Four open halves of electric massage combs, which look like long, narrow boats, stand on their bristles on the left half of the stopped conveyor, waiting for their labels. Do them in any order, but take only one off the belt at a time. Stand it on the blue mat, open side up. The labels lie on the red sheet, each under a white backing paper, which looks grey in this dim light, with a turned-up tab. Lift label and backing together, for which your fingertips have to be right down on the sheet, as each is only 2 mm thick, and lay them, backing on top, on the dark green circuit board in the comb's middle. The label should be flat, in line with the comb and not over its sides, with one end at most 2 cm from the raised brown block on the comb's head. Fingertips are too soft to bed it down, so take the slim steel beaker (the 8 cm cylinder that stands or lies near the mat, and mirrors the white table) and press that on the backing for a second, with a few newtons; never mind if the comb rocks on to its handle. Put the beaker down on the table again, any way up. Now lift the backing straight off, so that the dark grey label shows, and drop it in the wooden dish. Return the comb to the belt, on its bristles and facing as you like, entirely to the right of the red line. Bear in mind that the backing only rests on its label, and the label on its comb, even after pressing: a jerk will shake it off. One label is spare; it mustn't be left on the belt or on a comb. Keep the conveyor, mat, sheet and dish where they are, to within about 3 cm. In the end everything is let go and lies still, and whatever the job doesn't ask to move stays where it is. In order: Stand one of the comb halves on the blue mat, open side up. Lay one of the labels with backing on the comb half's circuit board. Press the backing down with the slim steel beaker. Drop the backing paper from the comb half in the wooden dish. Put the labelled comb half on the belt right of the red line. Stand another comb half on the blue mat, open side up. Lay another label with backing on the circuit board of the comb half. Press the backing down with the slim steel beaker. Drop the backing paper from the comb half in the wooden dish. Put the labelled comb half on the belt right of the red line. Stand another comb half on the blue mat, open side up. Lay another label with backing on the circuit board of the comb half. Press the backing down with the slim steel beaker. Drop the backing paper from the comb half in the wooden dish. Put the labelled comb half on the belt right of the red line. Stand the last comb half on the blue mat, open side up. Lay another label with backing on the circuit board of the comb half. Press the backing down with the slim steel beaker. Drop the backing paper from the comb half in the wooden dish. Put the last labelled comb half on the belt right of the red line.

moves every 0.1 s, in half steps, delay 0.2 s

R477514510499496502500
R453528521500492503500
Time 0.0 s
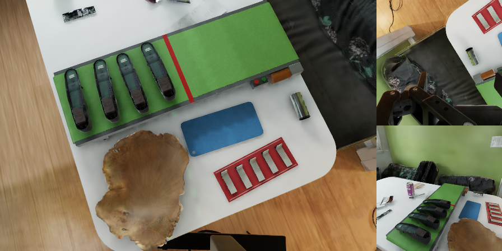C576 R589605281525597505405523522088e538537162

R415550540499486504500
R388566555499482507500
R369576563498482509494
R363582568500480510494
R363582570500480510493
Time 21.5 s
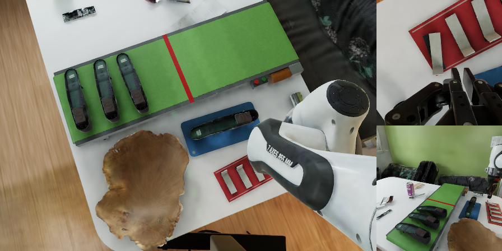C576 R566698288500600500400500501017e549546214

R526510483528460504514
R521528489516474502509
R517546495509486502500
R504558501504496501500
R498564503
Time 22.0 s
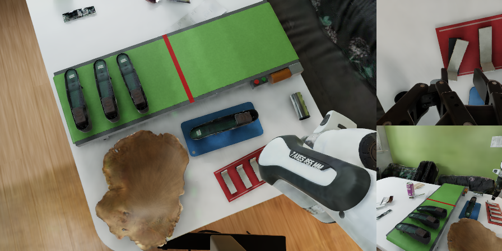C576 R573701284496598517403500474040e557546212

R492548507
R494530511
R498514516
R499504517
R499500514
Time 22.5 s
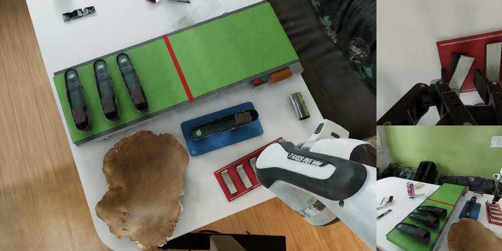C576 R574710282495598518404501473040e563551218

R497502510
R496502505
R496504502
R497502500
hold
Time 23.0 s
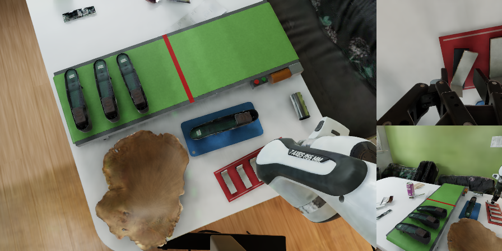C576 R574710284495598519404501473040e564552219

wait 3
R497504500
R493508502
R493512502500500503500
R495516503
R499516502
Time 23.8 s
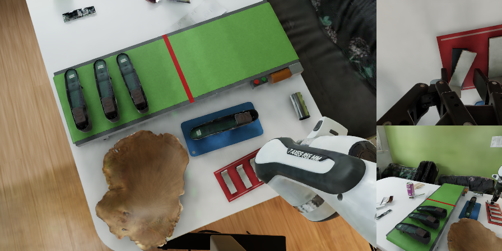C576 R573711284495598519404500473040e564553220

R503516502
R506516502
R506516502
R507516501
R507516501
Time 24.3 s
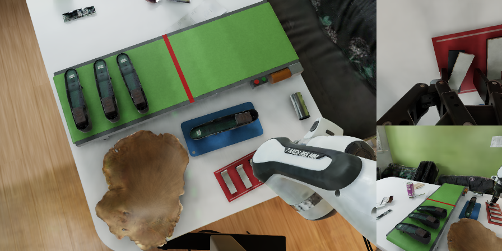C576 R572713284494598518404499473040e565554221

R500500500
hold
hold
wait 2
R501500498500500500460
R503504500500500500460
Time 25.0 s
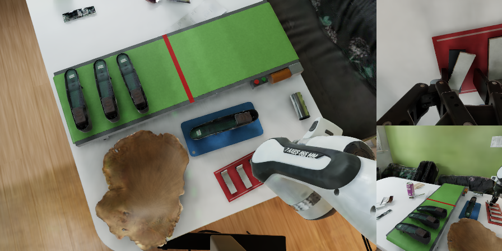C576 R572713285494598519404499473040e566555222

R501504498500500500462
R498506496499500502472
R497506495499500502481
R497506495499500502482
R497506495499500502481
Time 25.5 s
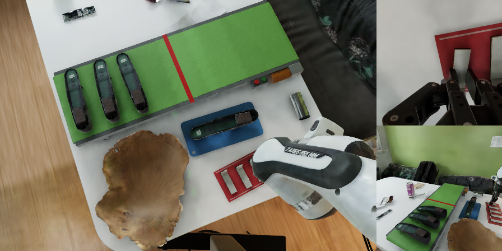C576 R572713285494598520404500473018e566555222

R497506495
R497506495
R497506495
R497506495
R497506495
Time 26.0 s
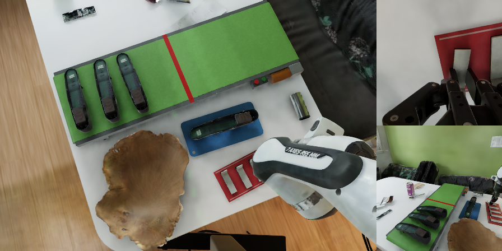C576 R572713285494598520404500474018e566554221

R497506495
R497508495
R497508495
R500500500
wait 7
R500484500
R500468500
R500434500498486499490
R500402500497474498490
R499378502497452495490
R496368499493434492490
R469390504493422489490
R444418509493418487490
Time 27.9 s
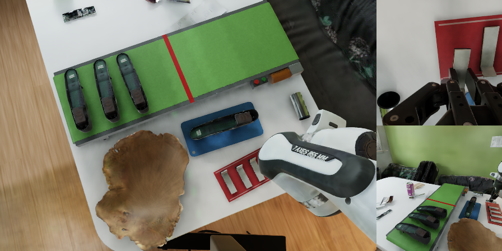C576 R570705287490598517409497460018e563550216

R417448518494416488490
R401468526494416488490
R394478531494416488490
R393480535494416488490
R395482540497416488490
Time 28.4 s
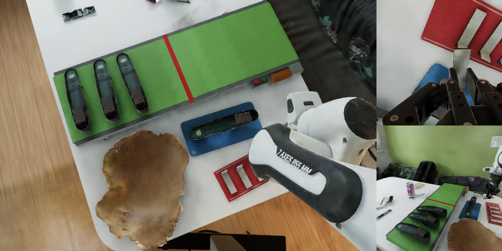C576 R554695289489599506446499416018e554544210

R395486542499416489490
R397488544499416489490
R397490544499416489490
R404496544500418487490
R410502543501422488490
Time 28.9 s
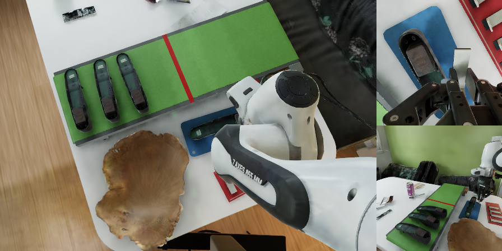C576 R535693294494600500492500400018e551546213

R446522536501446493490
R478540531499470494490
R506544525500486497490
R518542522500494497490
R515534522
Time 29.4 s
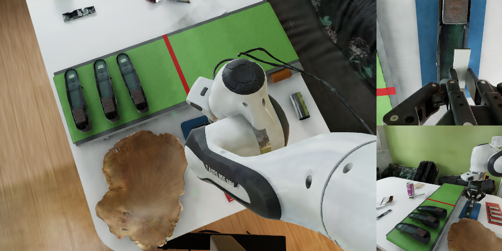C576 R522697298499600499529500404018e550550220

R510526523
R503512522
R500500523505500497490
R500496520505500497490
R501496518505502497490
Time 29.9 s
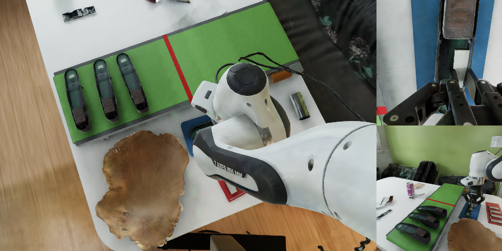C576 R524704299499600497531498405018e552554226

R501494518
R501494518
R500494516
R501496511
R502496504
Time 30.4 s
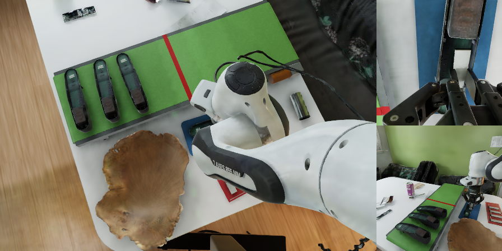C576 R524704301499600499531499405018e552554226

hold
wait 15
R500490500500502500490
R499482502500504500490
R495480506500520500490
R491482508499534502490
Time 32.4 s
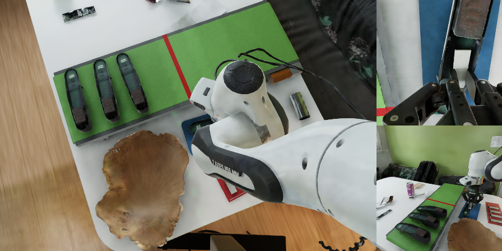C576 R524703302500600500530500405018e551554226

R489488504497528500490
R487494500496518502490
R486496499496510502490
R488498499494506501490
R488498499
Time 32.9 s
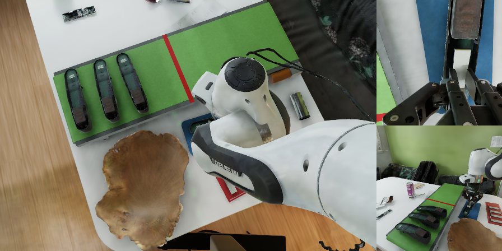C576 R525701303500600502518502402018e550553225

R488498499
R489498501
R495498503
hold
hold
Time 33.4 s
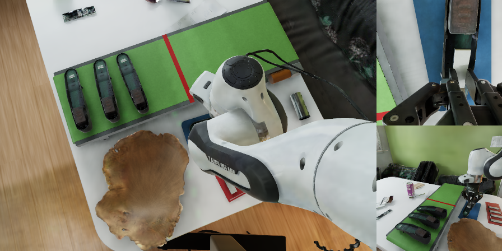C576 R523701303500600500516500401018e550553225

hold
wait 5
R502508501
R506514502502498501490
R508520503
R509524505502496501490
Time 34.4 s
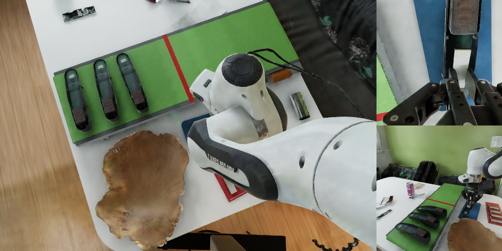C576 R524701303501600499515499401018e549553225

R505522507
R501516508503494502490
R497512510503494502490
R496510512504494501490
R496508512504494501490
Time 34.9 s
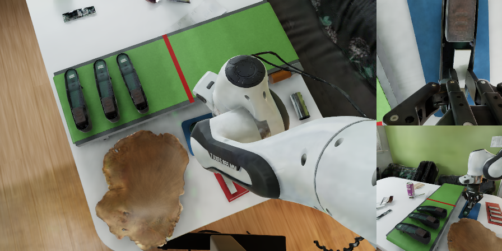C576 R525703302501600498514498401018e550554226

R496508512504494501490
R498508509
R499506507
R500504503
hold
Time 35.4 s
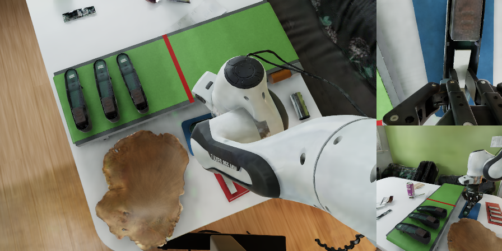C576 R525703303500600499517499401018e550555227

hold
hold
hold
R502498501500500500514
R502498501500500500514
R500498500500500500514
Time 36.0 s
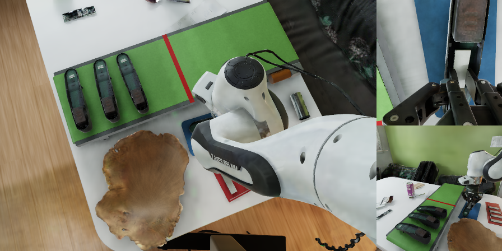C576 R525704304500600500517500402018e550555227

R501498498500500500507
R501480498
R501460498
R512432501500506500500
R523406500497512500500
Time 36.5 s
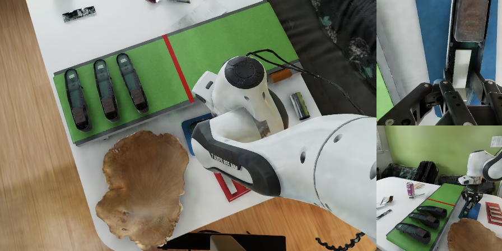C576 R525703304500600500518500402032e550555227

R556416503496536499507
R583434507496556499507
R604462510496572499511
R613482515496580499506
R615494519494584501511
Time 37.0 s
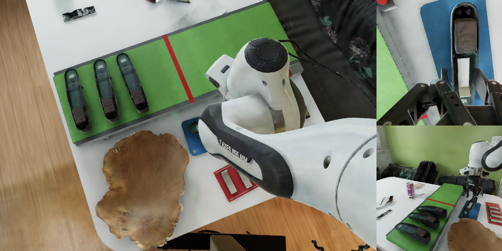C576 R533692309500600502501502400040e551550221

R612496522496586502506
R609498527495588503511
R606502530496588505506
R605504532496588505511
R604506533496588505506
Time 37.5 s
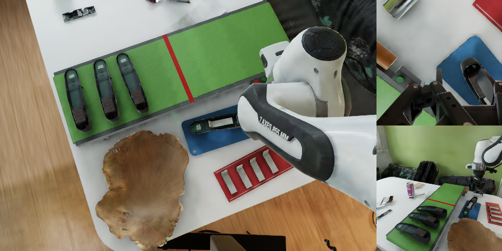C576 R557690313502600502452503412055e555551221

R602508535495588506510
R601510536495588506506
R582532532495574506507
R563554527495560506500
R529570518495540506500
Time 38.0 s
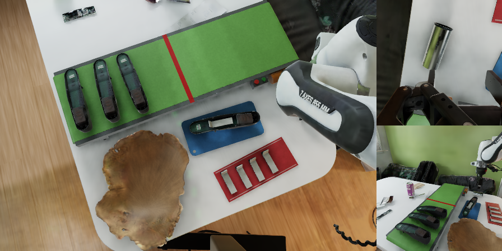C576 R580691319502600502415503448069e560555225

R506574512496526505500
R493554512499516504500
R489530511499510504500
R489510511499508502500
R493498509499508502500
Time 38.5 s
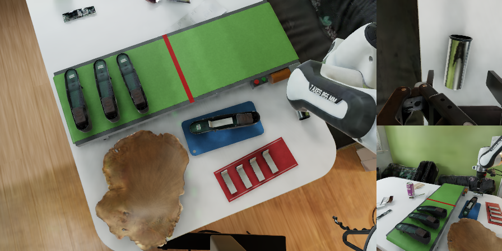C576 R587702321501600500406501465071e564563231

R492496507499508502500
R492498504499506502500
R493500499499506502500
R494500498
R495500496
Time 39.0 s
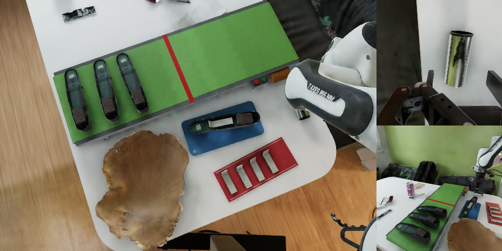C576 R586702322501600501406501467071e565564232

R497500498
hold
hold
hold
R504512501500504500500
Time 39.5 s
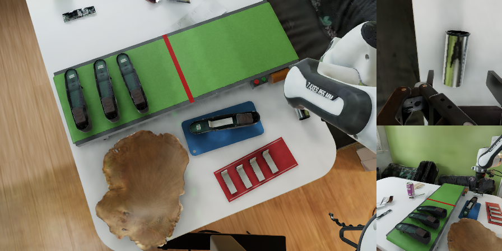C576 R586702322500600500405500468071e564564232

R506522502500508500500
R505542504500508500500
R503556505
R503558510
R503556512
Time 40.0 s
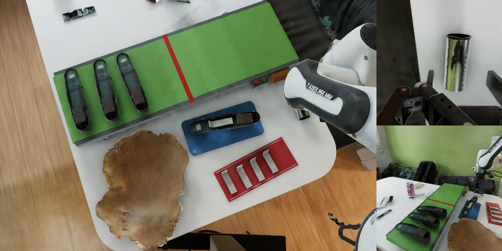C576 R586705321500600498404499471071e565565233

R503540512503500500492
R503522512504500498492
R503508512506498499486
R504502511506498499492
R504500508504498498460
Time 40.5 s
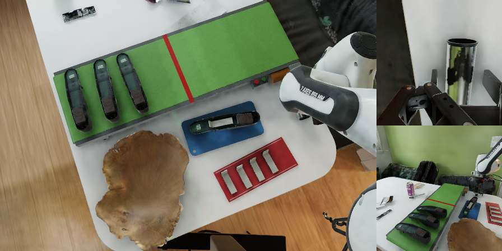C576 R586713321499600497404498472063e566570237

R504500508504498498460
R503500505504498498460
R502500504503498500460
R503502500501498498466
R501500498501498498467
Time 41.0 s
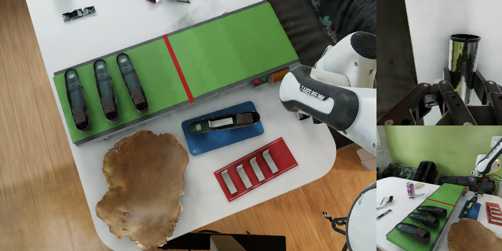C576 R586713323499600499404499472034e566570237

R501482498500498500467
R501464496
R501426496496516499490
R499390494491532498490
R491366488486554499490
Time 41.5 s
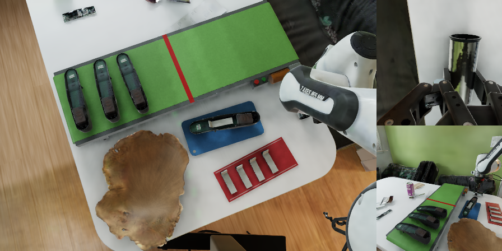C576 R587712323500600500404500472033e565569237

R481356485480568500490
R453378476479576501490
R429406470479580504490
R401444460478582505490
R382470453478582508490
